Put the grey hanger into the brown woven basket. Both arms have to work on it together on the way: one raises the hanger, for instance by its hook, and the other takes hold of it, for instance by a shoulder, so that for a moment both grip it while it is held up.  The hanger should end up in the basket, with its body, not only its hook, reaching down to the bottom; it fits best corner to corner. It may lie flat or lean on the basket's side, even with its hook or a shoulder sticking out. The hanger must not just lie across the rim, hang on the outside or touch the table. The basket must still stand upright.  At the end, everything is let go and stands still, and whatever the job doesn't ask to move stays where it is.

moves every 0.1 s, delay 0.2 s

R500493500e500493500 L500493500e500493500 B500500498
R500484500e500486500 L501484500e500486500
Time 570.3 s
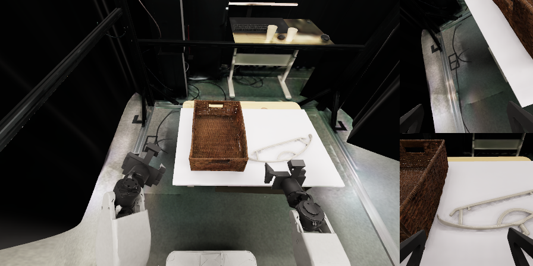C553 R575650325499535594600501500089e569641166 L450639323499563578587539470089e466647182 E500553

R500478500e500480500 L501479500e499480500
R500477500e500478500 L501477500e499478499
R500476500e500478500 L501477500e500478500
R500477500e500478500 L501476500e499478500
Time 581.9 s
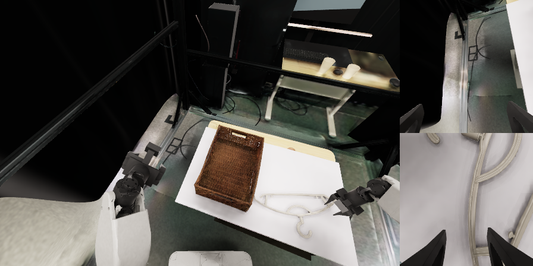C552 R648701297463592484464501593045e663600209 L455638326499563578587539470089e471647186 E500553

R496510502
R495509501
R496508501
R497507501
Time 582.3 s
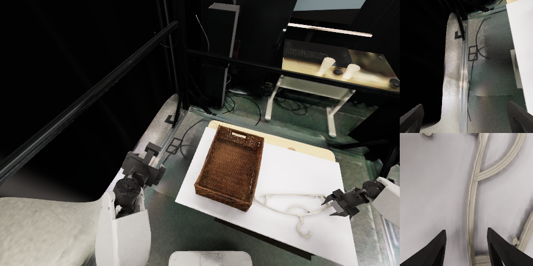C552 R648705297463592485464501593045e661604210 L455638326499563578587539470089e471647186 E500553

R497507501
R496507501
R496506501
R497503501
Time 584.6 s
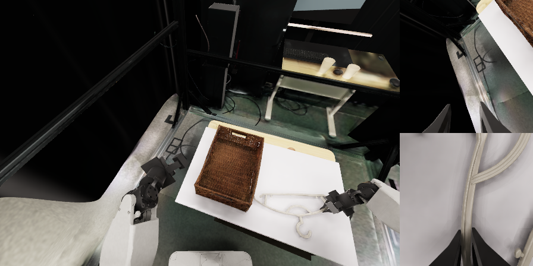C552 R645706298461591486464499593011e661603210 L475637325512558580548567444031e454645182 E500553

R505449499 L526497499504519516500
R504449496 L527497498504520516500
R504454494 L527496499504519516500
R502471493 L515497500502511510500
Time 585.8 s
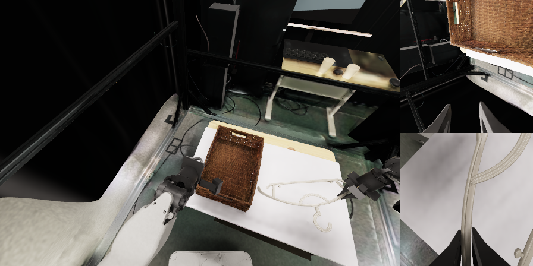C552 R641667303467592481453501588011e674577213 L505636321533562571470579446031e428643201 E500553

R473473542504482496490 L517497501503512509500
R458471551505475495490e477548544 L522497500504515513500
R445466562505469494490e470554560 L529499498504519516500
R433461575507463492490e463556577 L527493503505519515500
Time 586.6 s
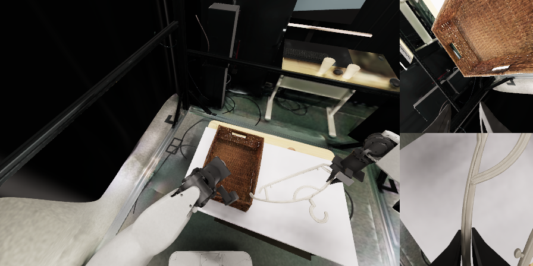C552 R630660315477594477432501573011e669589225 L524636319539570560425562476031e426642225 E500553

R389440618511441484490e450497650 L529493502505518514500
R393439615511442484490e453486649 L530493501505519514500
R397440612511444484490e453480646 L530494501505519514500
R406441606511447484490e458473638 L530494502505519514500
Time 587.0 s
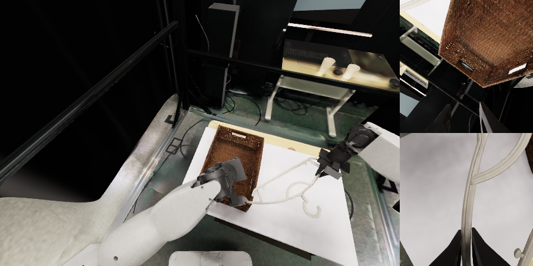C552 R620659322480595475423500564011e665593234 L536636318538576553410544502031e430641240 E500553

R414443598511451484490e462467630 L531494501504519515500
R423444592511455485490e466461621 L531494501504518515500
R431446584510459485490e471456612 L532492502505518514500
R440449577510463486490e475452603 L532493501504518513500e515473555
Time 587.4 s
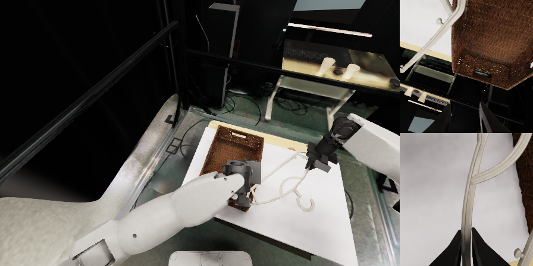C552 R612657329484596475415500553011e662593243 L548636317534582546407523529031e437637255 E500553

R448451570509467486490e479448594 L532495502504518513500e513466560
R456455562508470487490e483446585 L534497508504516513500e518463560
R464457556508474488490e486444577 L539499514505515513500e528463557
R470460549507477489490e489443568 L544499516504511509500e533466550
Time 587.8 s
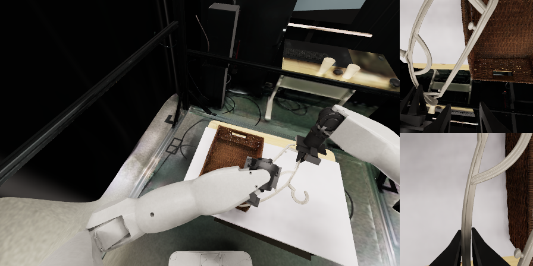C552 R604654336490596476409501542011e660591253 L558636316531585542412508548031e445630270 E500553

R477464543506480490490e492444560 L544500517503507505500e533470541
R482467538506483491490e494445552 L532499516502503502500e523474532
R486470533505486492490e496447545 L518497512
R491473528505489493490e497454537 L506497506
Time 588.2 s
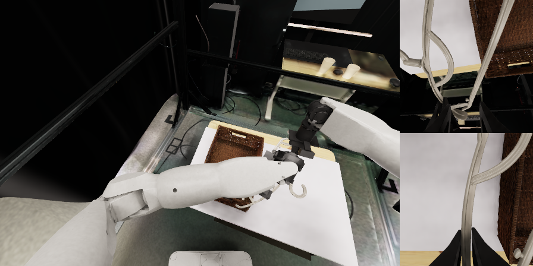C552 R599651341497597477405504532011e658585262 L573638321528587541418499557031e453621284 E500553

R494476523504492494490e498461529 L502500501e499493506
R497479519503494496490e498469522 Le498493505
R498483515503496497490e499477515
R499487511502498498490e499485509 L499497502
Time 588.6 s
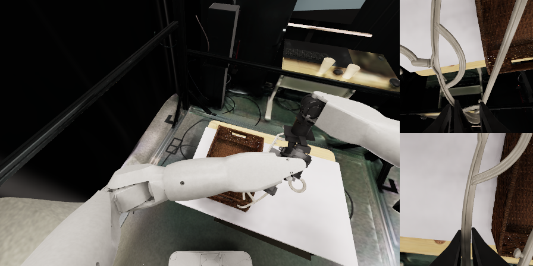C552 R597647345503598479403508525011e657578268 L575639321528587541418499558031e455618288 E500553

R499490507 L499498501
R500495502
hold
hold
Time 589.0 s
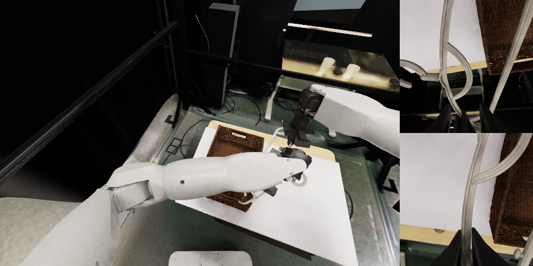C552 R597644349505598482403509523011e657574272 L575638322528587541418499557031e455618289 E500553

hold
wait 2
L501504504
L502510506
L503517510500501500500e496487511
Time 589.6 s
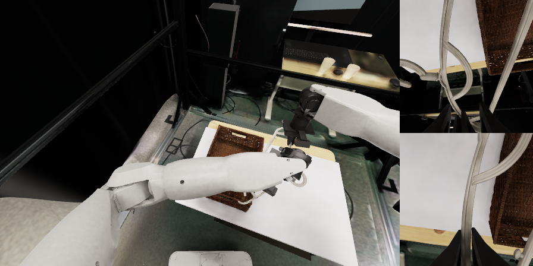C552 R597644348505598481403509523011e657574272 L575638322529586541418500557031e455617289 E500553

L504521510e496484513
L501516514501501501500
L500505514
L502507505
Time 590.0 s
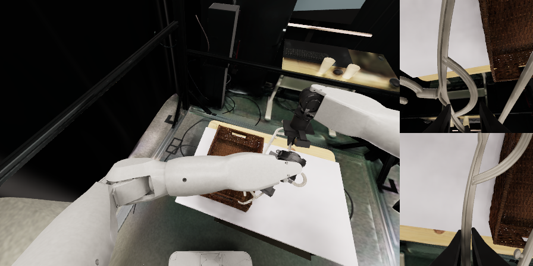C552 R597644348505598481403509523011e657574272 L576646326529586541419499558031e454614292 E500553

L503508503500501501500e500488509
L503509502e500486511
L502505505
L503499509
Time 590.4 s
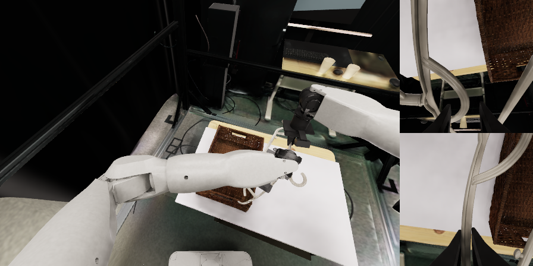C552 R597644348505598481403509523011e657574272 L576651327528587540419499559031e454612293 E500553

L504502503
L504504501e501493505
L504505501e502491506
L503502502
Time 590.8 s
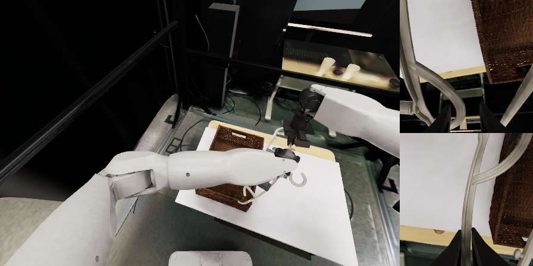C552 R597644348505598481403509523011e657574272 L577652330528587541419499558031e454610295 E500553

L502498502
L502498500
L502498499
L502498499
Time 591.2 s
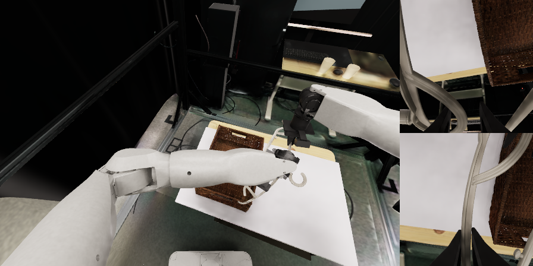C552 R597644348505598481403509523011e657574272 L577653330528587541419498559031e454609296 E500553

L502498499
L502498499
hold
hold
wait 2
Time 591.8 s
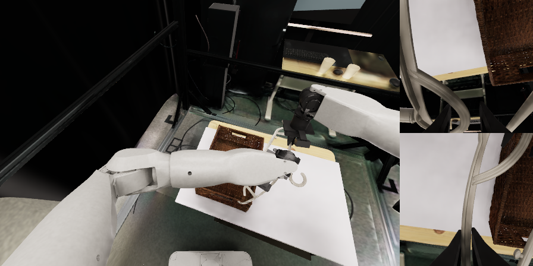C552 R597644348505598481403509523011e657574272 L578653330528587541419498559031e455609296 E500553

L499499500500500500469
L499499500500500500469
L499499500500500500485
L500499501500500500490
L500499500500501500490
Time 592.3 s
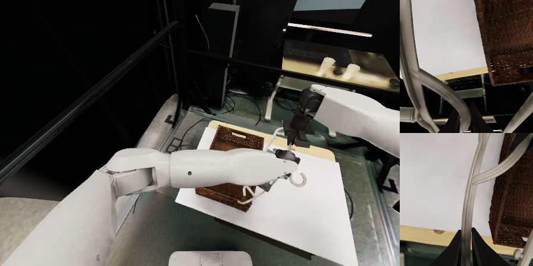C552 R597644348505598481403509523011e657574272 L578653330528587541419498559011e455609296 E500553

L500499500500501500490
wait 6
R500499500500500500535
R500498500500500500535
R499495500500500500528
R499493499500500500508e503484503
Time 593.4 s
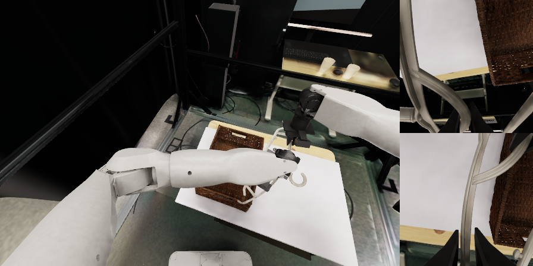C552 R597644348505598481403509523037e657573272 L578653330529587541420499559011e455609296 E500553

R500483499e505477502
R499469501
R512458501503506502500 L498499502500498498490e496496502
R525461494501511502500 L496499504499497496490e493497501
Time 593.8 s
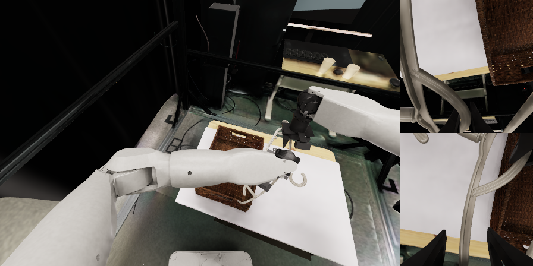C552 R595641346504598479403509522044e659569271 L578653330529587541420499559011e454608296 E500553

R545470484498517503500 L489499511498494493490
R557476480497520503500e527475457 L484500515498491490490
R559477479498521504500e526475454 L479500521497487486490
R556473483499521504500 L476504520496486484490
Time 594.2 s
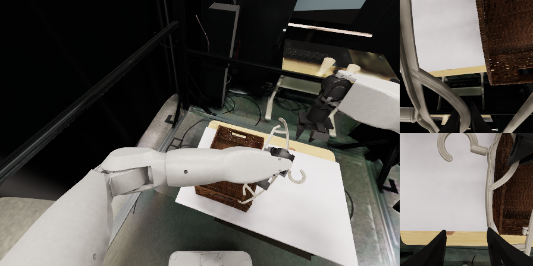C552 R608629341495597477409505540044e666562262 L576652334534584542416508553011e449609295 E500553

R540477490500516503500 L474505521495485484490
R527487493500510501500 L473505521495485484490
R510494497500504500500 L474503521496486483490
R501497499 L475504520496486483490
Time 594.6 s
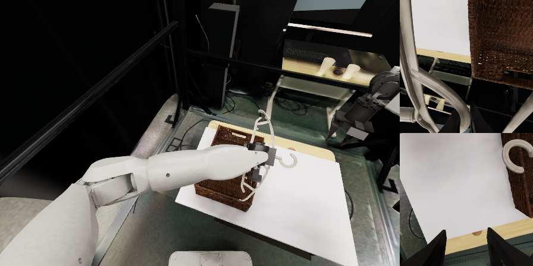C552 R625621336486597478420501560044e673556249 L567652344545576546411531534011e438613288 E500553

L474505521495486484490
L475505521495485484490
L478504518496487486490
L481505514496490488490
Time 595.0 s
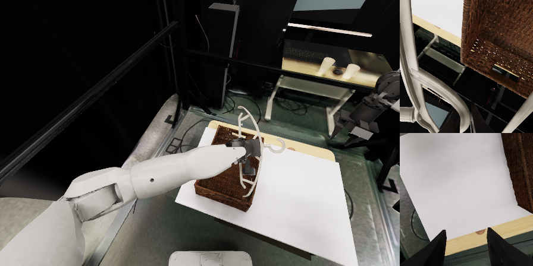C552 R625621336485596478421501561044e673556248 L558651352553566553417554516011e430618281 E500553

L488504508497493492490
L492502505498495495490e498507489
L497501501499498498490e500505493
hold
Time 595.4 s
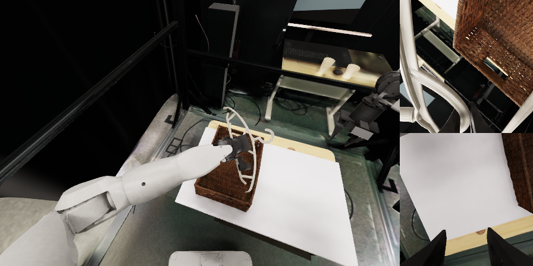C552 R625621336485596478421502561044e673556248 L552653357555562556423564504011e426621275 E500553

L502500499
hold
L501499499
hold
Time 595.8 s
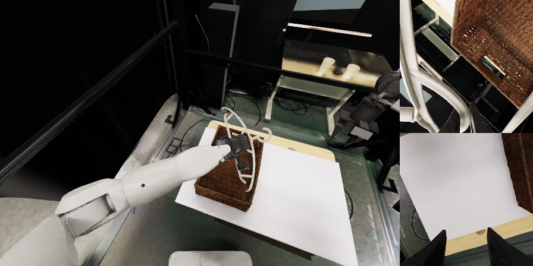C552 R625621336485596478421502561044e673556248 L552653357555561557424565504011e426622274 E500553

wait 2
L500507498
L501515497
L501527494
L500536492
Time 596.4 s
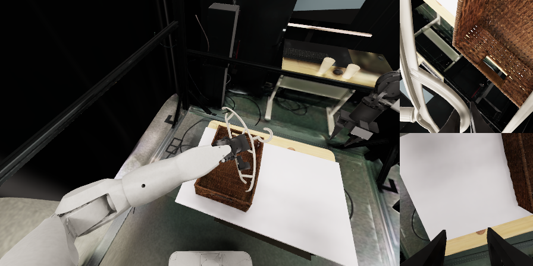C552 R625621336485596478421502561044e673556248 L552654357556560557424565505011e427623273 E500553

L500527492
L501525493
L502529493
L502519497
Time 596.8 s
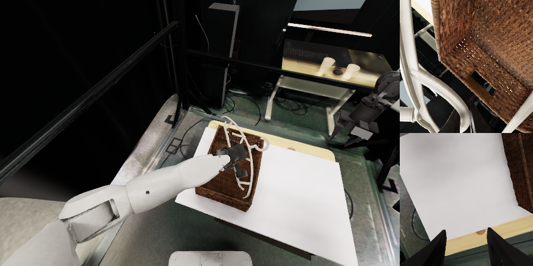C552 R625621336485596478421502561044e673556248 L552668353555562556424565504011e428625270 E500553

L500521496
L501524494
L503527493
L503529492
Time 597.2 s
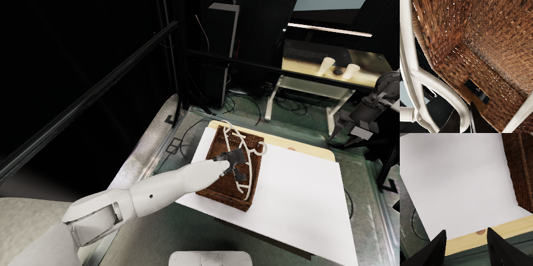C552 R625621336485596478421502561044e673556248 L553676353556561557424565505011e429628268 E500553

L502526495497500500490
L501523497496500500490
L500521500493499499490e510507493
L500519502491499498490e511506495
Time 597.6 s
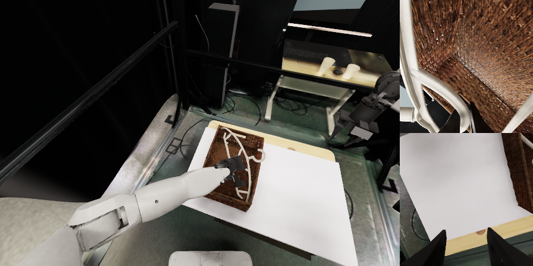C552 R625621336485596478421502561044e673556248 L553688350556563555424565503011e432630266 E500553

L500517503491499498490
L500517500492500499490
L500509501495500499490
L500508501496500499490
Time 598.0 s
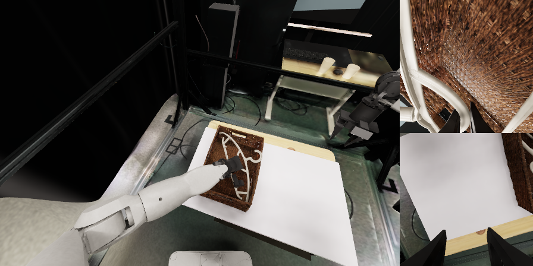C552 R625621336485596478421502561044e673556248 L553695352557567548426567494011e436632265 E500553

L500507501497500499490
L500508501496500500490
L500508501496500500490
L499508501496499500490
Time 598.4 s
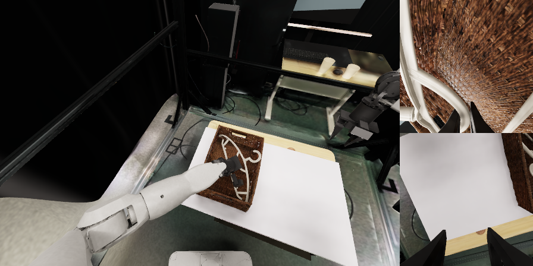C552 R625621336485596478421502561044e673556248 L553697353558568544427568491011e437632265 E500553

L499507501497499500490
L500505500
L500503500
hold
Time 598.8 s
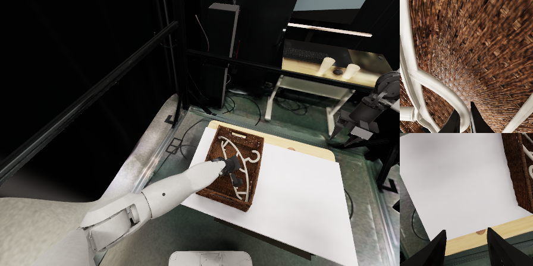C552 R625621336485596478421502561044e673556248 L553700353558570542427568488011e439632266 E500553

hold
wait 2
L499500500499500500521
L498500499499500500521
L498499499500500500516
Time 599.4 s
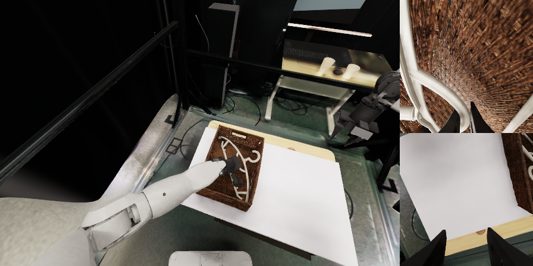C552 R625621336485596478421502561044e673556248 L553700353558570542427568488014e439632266 E500553

L499497498
L497492498
L495488498
L492479496
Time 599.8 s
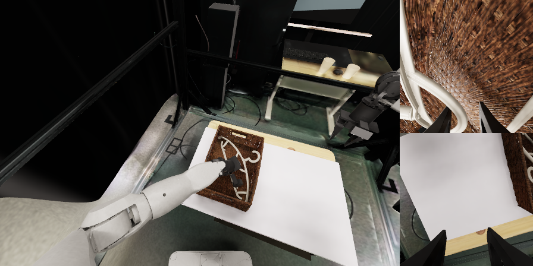C552 R625621336485596478421502561044e673556248 L553700352558570541427568488030e438632265 E500553

L490473495
L490460497
L491453499
L494445498
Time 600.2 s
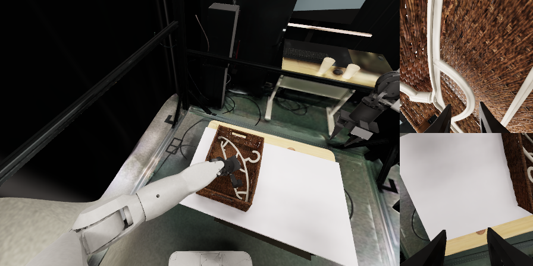C552 R625621336485596478421502561044e673556248 L550692349558571541427567488030e433631265 E500553

L494441499
L489439496
L484441492e477490497
L479446488e475491493
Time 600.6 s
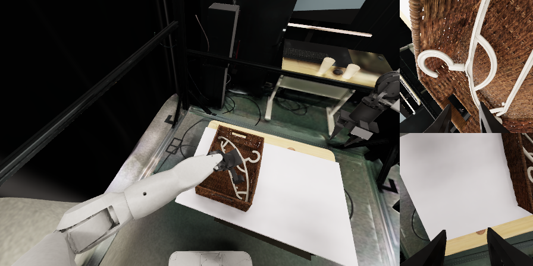C552 R625621336485596478421502561044e673556248 L548671347558570541427567487030e425627265 E500553

L478451485
L483468484
L488479490
L494490496
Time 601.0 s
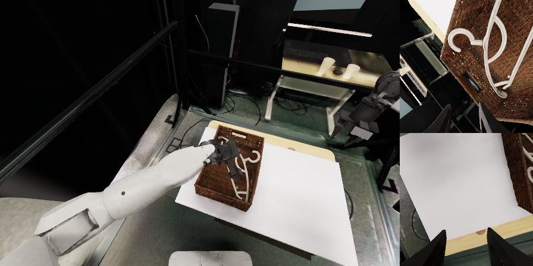C552 R625621336485596478421502561044e673556248 L540652343558570542428568488030e417624264 E500553

L498494499
L499496499
L499496499
L499496500
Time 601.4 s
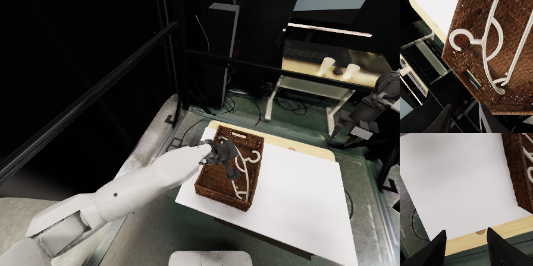C552 R625621336485596478421502561044e673556248 L539650342558570541427567488030e415623263 E500553

L499498501
hold
hold
hold
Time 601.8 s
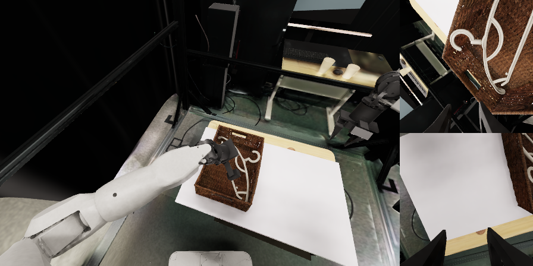C552 R625621336485596478421502561044e673556248 L539650342558570541427567488030e415623263 E500553

hold
hold
hold
hold
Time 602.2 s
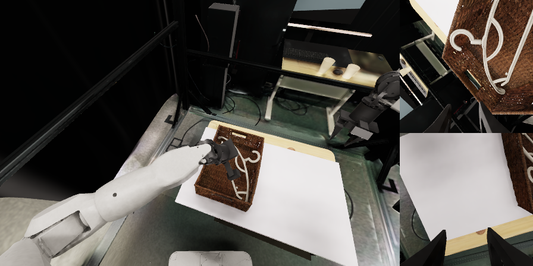C552 R625621336485596478421502561044e673556248 L539650342558570541427567488030e415623263 E500553

hold
hold
hold
hold
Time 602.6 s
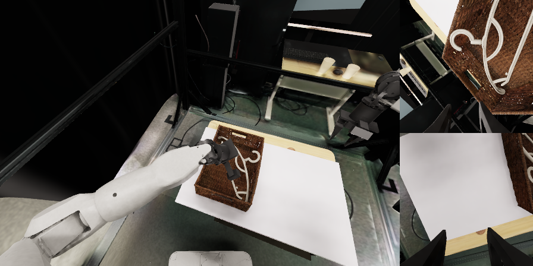C552 R625621336485596478421502561044e673556248 L539650342558570541427567488030e415623263 E500553

hold
hold
hold
hold
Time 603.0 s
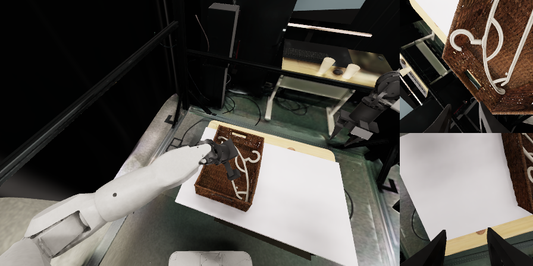C552 R625621336485596478421502561044e673556248 L539650342558570541427567488030e415623263 E500553

done
